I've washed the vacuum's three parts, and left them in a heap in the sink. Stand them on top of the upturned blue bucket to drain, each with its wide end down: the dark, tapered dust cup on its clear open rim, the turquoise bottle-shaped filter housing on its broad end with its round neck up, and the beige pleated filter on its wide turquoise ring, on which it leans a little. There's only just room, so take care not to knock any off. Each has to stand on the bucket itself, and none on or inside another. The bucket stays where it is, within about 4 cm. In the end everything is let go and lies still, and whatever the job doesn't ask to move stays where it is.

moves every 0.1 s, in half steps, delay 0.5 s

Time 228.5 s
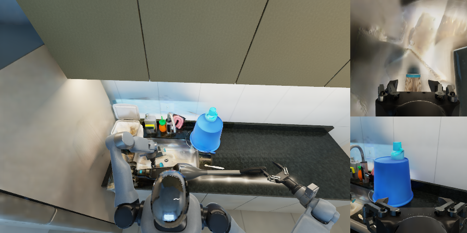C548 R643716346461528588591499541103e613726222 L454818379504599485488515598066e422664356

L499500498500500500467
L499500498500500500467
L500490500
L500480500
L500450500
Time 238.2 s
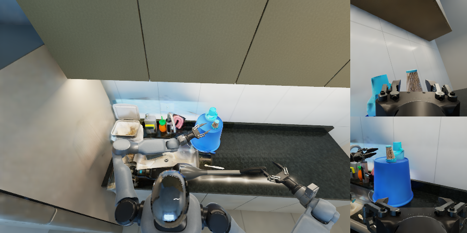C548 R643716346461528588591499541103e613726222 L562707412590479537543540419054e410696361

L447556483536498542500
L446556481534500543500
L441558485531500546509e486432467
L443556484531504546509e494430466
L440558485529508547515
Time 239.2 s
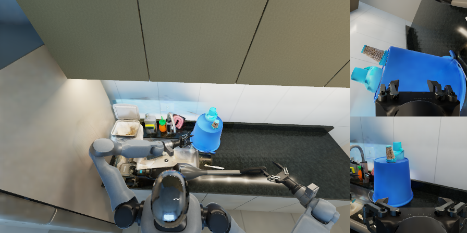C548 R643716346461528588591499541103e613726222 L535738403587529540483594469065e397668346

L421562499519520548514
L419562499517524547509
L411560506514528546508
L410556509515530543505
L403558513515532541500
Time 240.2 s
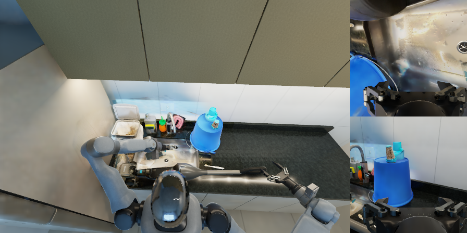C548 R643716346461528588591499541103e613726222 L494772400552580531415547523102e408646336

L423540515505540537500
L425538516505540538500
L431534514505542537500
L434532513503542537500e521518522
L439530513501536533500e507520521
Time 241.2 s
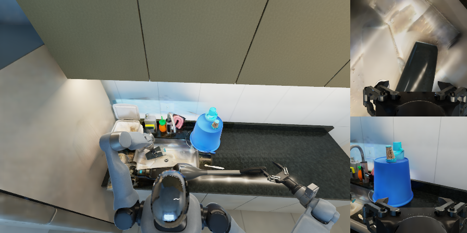C548 R643716346461528588591499541103e613726222 L451795406504598518447487584102e425646344

L505498502
hold
hold
hold
hold
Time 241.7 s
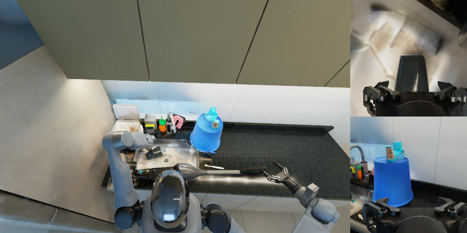C548 R643716346461528588591499541103e613726222 L445798407495598518461481590102e426649347

L499512504
L499526504
L498550507e482542528
L500566511502498499500e480556535
L500546506
L502542506
L500552513
L496554508e487550524
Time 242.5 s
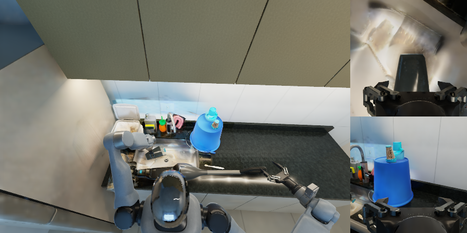C548 R643716346461528588591499541103e613726222 L446803408495598519462481590102e426653350

L496542508e485540516
L498520507499500498460
L501506502500500500460
L499500503500500500460
L500500500500500500460
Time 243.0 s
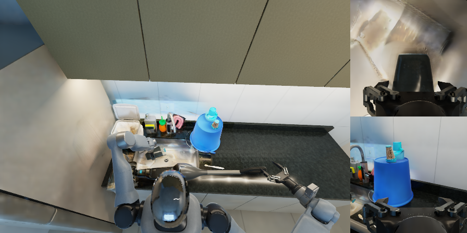C548 R643716346461528588591499541103e613726222 L445816410495598519461480590102e424663356

L501498502500500500460
L500500500500500500460
L500490500
L500478500
L501448502
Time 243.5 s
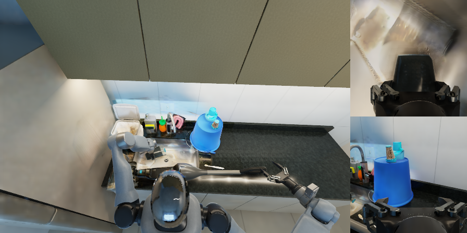C548 R643716346461528588591499541103e613726222 L445819411495598519461481590085e422667357

L500428500
L499410503
L497402499
L498414501
L499430503
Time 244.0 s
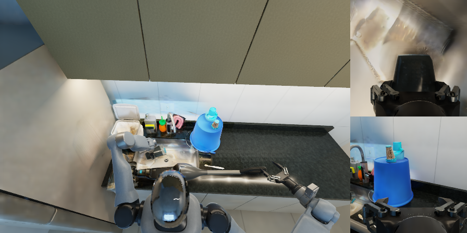C548 R643716346461528588591499541103e613726222 L445814411495598518461481590085e422663355

L497464499
L498488501e510488492
L499502496e510494499
hold
hold
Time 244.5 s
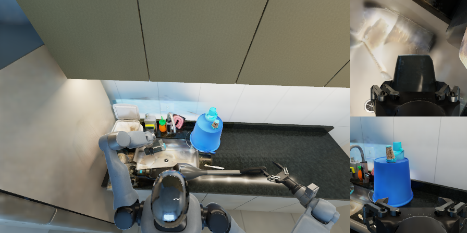C548 R643716346461528588591499541103e613726222 L445793411495598518461481590085e421650347

hold
hold
hold
hold
L504490494501494496490
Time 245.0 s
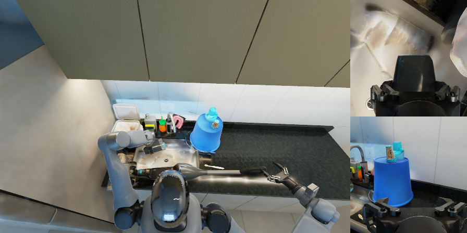C548 R643716346461528588591499541103e613726222 L445791411495598519461481590085e421647344

L509480488499490492490
L520454474498480484490
L533434461498470475490
L542416451499464467490e471444425
L547408443497460463490e479438412
L542402440496458465490
L544404440495458463490
L545404441495460463490e479454393
L547404441495460463490e496454389
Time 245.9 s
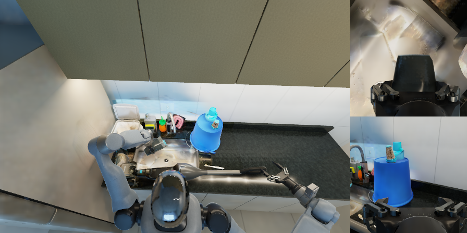C548 R643716346461528588591499541103e613726222 L452779403510598518439492579085e414640333

L548402449495460463490
L549404453493462462490
L554402462490464461490
L559400468490464461490e517480411
L563398480490466459490e526482423
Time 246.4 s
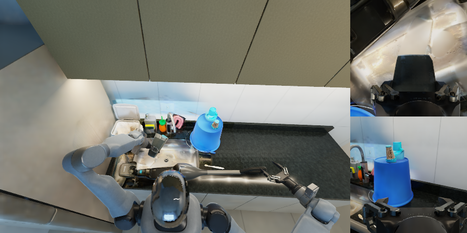C548 R643716346461528588591499541103e613726222 L465753389535591523415521548085e408628308

L564398483487468458490
L568398493485470457490
L572396500485474457490
L571402509483476457490e486506486
L571406515480478456490e467512503
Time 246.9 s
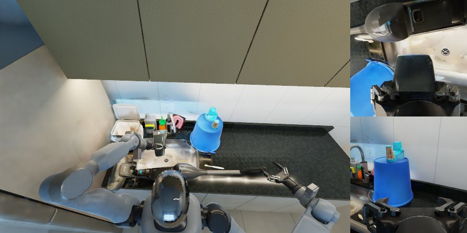C548 R643716346461528588591499541103e613726222 L481726380558575531419556514085e408623285

L571412519478482455490
L568420524474484456490
L565430532470488458490e470514558
L564438537468490458490e449524578
L562442544465492455490
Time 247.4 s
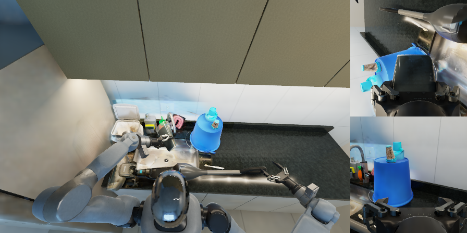C548 R643716346461528588591499541103e613726222 L500699381576553538449584483085e411622278

L563448545466496457490
L559454553464498458490e468540607
L559454553463498456490e463552611
L559460559463496456490
L564472560462496458490
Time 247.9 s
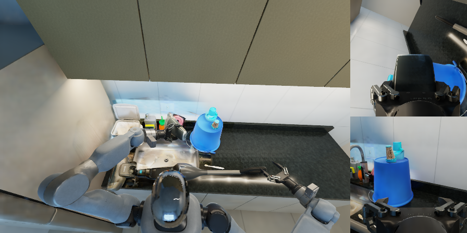C548 R643716346461528588591499541103e613726222 L517682389588531536488588453085e405625291

L569484569460496459490e518552610
L572494572459496462490e522564615
L577508579457496462490
L580514582457496462490
L573518578461496467490
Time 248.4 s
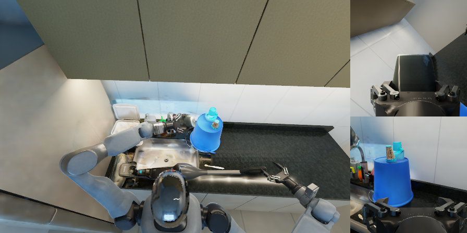C548 R643716346461528588591499541103e613726222 L533672403594506532521564426085e404635317

L563514571466496470490
L547508555475496477490
L536508540481496483490e520556544
L517498524492498490490e504538524
L503496509
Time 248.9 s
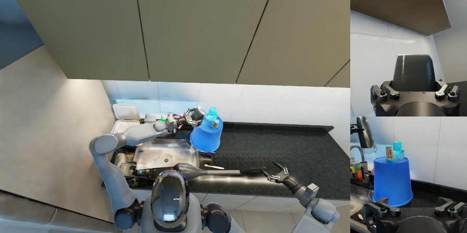C548 R643716346461528588591499541103e613726222 L552675422592489537539520410085e413649342

L497492503
L500492500
L500494500
L498494501
hold
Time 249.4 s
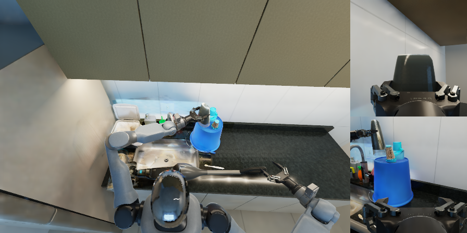C548 R643716346461528588591499541103e613726222 L560677430590484541542502409085e420660353

hold
hold
hold
L504510499501500502490
L506520498499500504490
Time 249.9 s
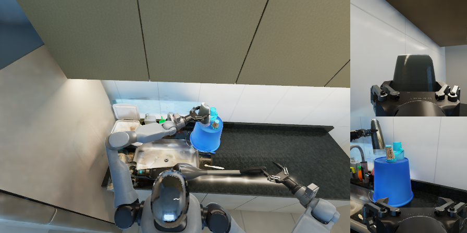C548 R643716346461528588591499541103e613726222 L560676430590483541542502409085e420660353

L508530499
L508530497
L506528498499500503490e495522510
L506522498e491522510
L502516499
L501516497
L501518497
L501518497
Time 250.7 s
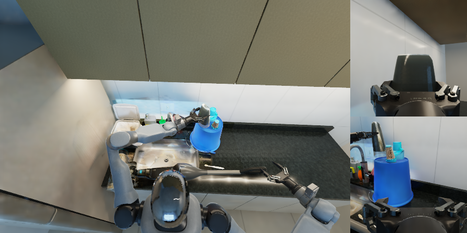C548 R643716346461528588591499541103e613726222 L561681430590485541542504409085e420661354

L501512497e491516505
L501506497e491514503
L500504500498500501519
L502504499499500503519
L502504499499500503516
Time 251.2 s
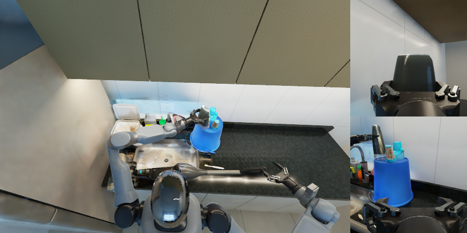C548 R643716346461528588591499541103e613726222 L561684430590485541542503409085e419665355

L500506500498500501506
L500506500
L502504499
hold
hold
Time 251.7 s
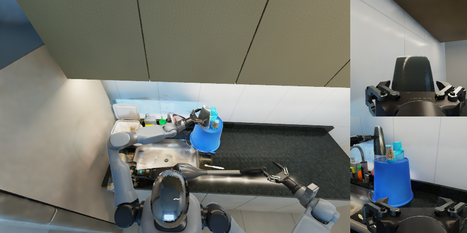C548 R643716346461528588591499541103e613726222 L561684430590486541542504409102e419666356

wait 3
L485502493
L469500485
L440496475
L423496462
L415488458
L420478454
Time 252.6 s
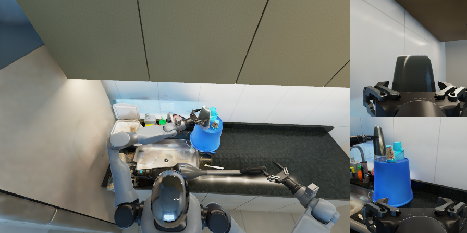C548 R643716346461528588591499541103e613726222 L561685429590486541542503409103e416666354

L426470459
L432472463
L447480470
L460484478
L483492487
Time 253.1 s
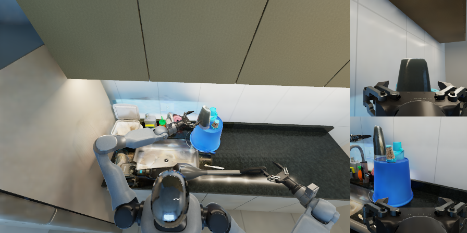C548 R643716346461528588591499541103e613726222 L542682422590486542543503410103e401664346

L494496496
hold
hold
hold
hold
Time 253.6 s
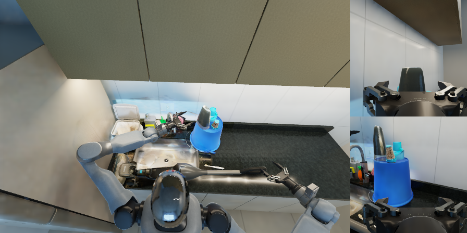C548 R643716346461528588591499541103e613726222 L529677415590486542542503409103e389663336

hold
hold
hold
hold
hold
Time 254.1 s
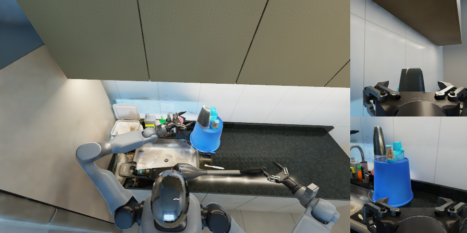C548 R643716346461528588591499541103e613726222 L530678415590486541542503409103e389663336

hold
hold
hold
hold
hold
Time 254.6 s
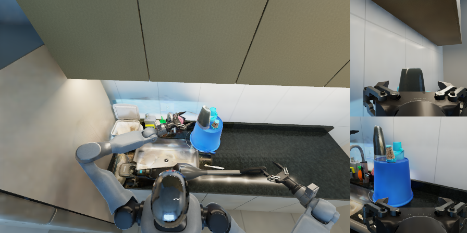C548 R643716346461528588591499541103e613726222 L529678415590486541542503409103e388663336

done
